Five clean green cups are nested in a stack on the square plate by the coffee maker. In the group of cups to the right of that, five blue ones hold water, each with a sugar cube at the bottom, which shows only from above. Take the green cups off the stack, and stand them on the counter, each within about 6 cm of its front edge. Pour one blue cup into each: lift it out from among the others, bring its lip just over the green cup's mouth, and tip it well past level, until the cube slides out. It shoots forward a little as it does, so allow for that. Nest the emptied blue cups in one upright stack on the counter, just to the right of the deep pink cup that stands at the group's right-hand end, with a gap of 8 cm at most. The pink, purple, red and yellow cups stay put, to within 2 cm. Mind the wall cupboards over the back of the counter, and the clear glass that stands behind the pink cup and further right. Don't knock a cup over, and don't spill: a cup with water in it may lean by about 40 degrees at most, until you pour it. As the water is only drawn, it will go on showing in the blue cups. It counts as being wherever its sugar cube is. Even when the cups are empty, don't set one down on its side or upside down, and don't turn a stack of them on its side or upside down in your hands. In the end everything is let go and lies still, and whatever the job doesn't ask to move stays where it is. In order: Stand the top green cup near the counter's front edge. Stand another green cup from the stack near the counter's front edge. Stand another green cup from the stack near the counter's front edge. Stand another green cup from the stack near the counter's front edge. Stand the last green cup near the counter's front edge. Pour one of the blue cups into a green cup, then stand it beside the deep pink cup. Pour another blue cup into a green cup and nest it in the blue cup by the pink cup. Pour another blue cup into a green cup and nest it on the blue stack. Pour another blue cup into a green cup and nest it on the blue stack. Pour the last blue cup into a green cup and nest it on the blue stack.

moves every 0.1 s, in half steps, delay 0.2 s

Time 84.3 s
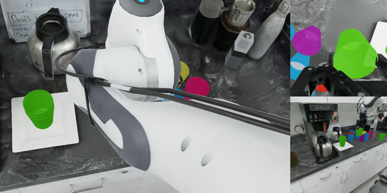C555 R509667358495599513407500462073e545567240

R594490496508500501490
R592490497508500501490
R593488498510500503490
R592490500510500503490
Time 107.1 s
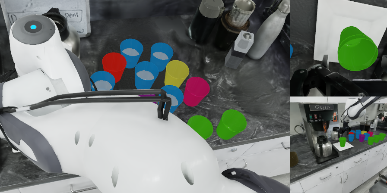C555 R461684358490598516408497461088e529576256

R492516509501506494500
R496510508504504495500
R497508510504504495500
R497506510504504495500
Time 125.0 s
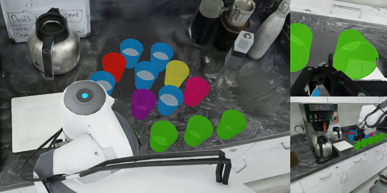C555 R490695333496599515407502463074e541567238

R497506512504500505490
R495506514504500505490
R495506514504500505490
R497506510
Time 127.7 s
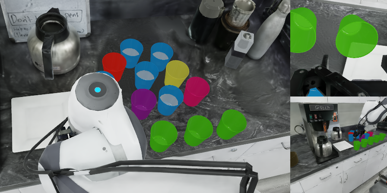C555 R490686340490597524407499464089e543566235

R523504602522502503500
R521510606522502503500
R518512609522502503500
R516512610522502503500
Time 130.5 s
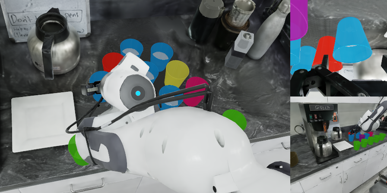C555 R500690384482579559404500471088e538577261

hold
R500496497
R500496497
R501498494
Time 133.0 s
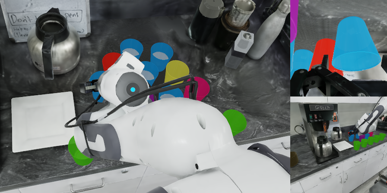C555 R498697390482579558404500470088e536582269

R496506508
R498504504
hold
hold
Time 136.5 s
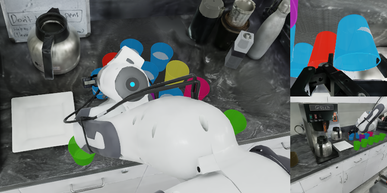C555 R498691391482578559404500470073e537581266

R488400454481500494490
R485418436471500491490
R484430425466502490490
R481450417462502488490
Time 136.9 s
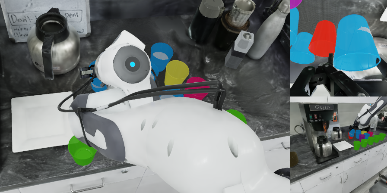C555 R497678387483582554405501469073e539574257

R478464417459502488490
R476474421464512492490
R474480427470522493490
R472482429482536496490
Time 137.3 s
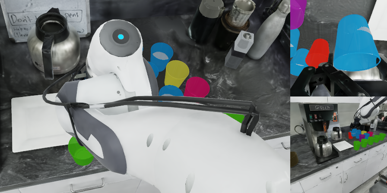C555 R495673372489593536405501469073e541570247

R475482429492544496490
R477480425499550498490
R481480417502552499490
R486480413503552498490
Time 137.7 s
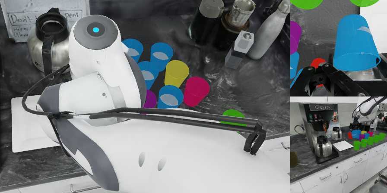C555 R490673359495596526401500484073e541568242

R488478412504552499490
R486478413504554499490
R486478413506554498490
R491476444506538498490
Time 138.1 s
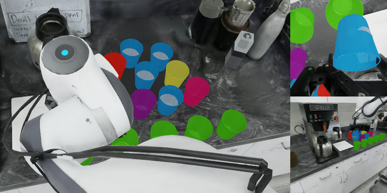C555 R487674346502597525400500509073e542566235

R492476452506536498490
R495476459506534498490
R493478460506534498490
R493478473506524498490
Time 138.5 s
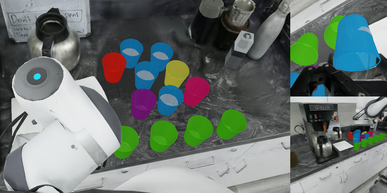C555 R484674334508597524404500529073e544565229

R493478478506520498490
R495478484506518498490
R495478486506518498490
R493478488506516498490
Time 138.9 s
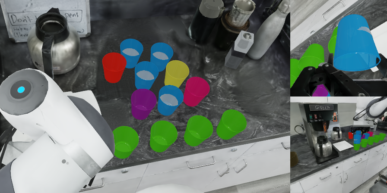C555 R483674328510597523408500540073e545565225

R493478490506516498490
R494478492506514498490
R494478492506514498490
R492478493505514496490
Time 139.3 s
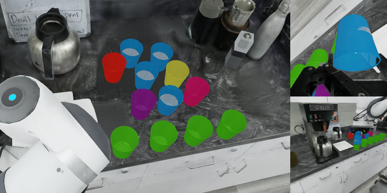C555 R483674324512597522412500547073e545565224

R494476499506510498490
R494476505506506498490
R496476511506504498490
R497478512506504498490
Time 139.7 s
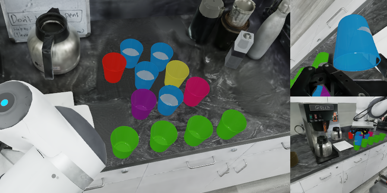C555 R482674321514597521414501551073e545565223

R497478512506504498490
R497478512506502498490
R496480511
R496484511
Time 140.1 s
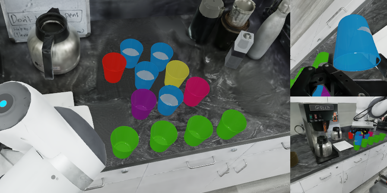C555 R482673321514596522414500552073e545565222

R497488510
R499496508
R500500507
R501504504
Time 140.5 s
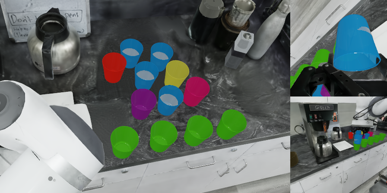C555 R482671322515596524415500552073e546565221

R500504503
R498504501
R497504502
R497504502
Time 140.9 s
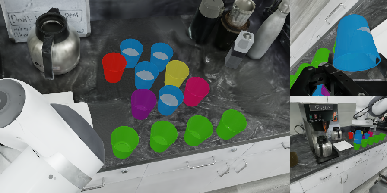C555 R482671323515596524415500552073e545565222

R497504502
R498504501
hold
hold
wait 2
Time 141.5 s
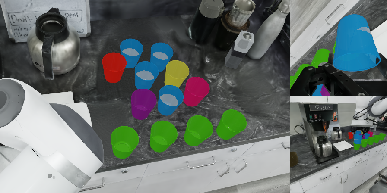C555 R482671323515596524415500552073e545565222

R500520500486500508490
R500540497473500517490
R500560497459500525490
R501570502454500529490
R498558507454498532490
R494544509454498532490
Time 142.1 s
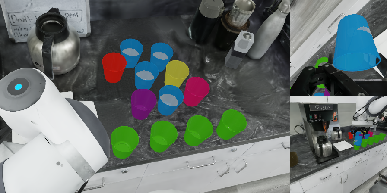C555 R483676321509599512415501553073e544565226

R493524508454498532490
R493508508454498532490
R493500508454498532490
R493496510452498533490
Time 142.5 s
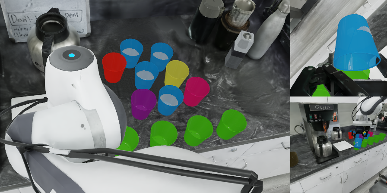C555 R484683322494599489415501553073e542566235

R494496512452500533490
R493496515452500533490
R495496516452500533490
R493494518452500533490
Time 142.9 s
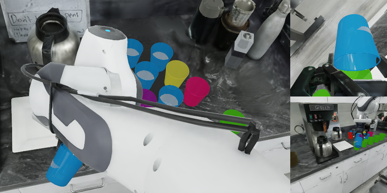C555 R484683322481592467415501552073e540569245

R491492519452500533490
R493492520452500533490
R494492522452502533490
R495492524452502533490
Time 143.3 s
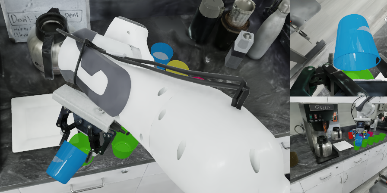C555 R485682323469578446415501552073e539575258

R496492525452502533490
R496494525452502533490
R496496525452502533490
R495496526452500533490
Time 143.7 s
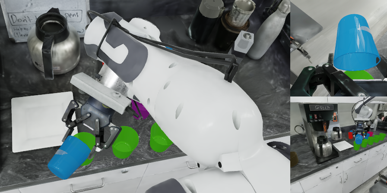C555 R486681325458558430415501552073e540584271

R495488526452500533490
R496478528452500533490
R493482525466502525490
R493486520479502515490
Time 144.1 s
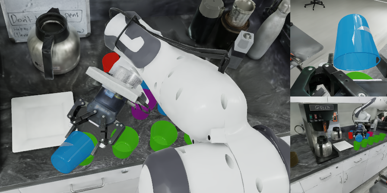C555 R487679326452533419414501552073e542596284

R489490516489502506490
R486486508494502502490
R484486505
R485486503494502499490
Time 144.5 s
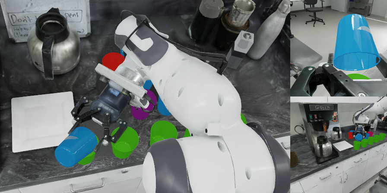C555 R488679329449521416414498551073e544605290

R490492503494502499490
R493498500
R497504500
R499504498
